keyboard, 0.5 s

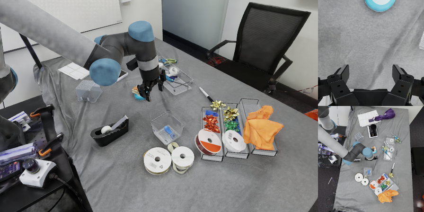R -38 485 606, 10 99 11, 69 -15 71, 68. Camera 599, -3 68 74, 100 4 0

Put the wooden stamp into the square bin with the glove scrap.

> a50 f12 w72 k4 q6 j2 x1
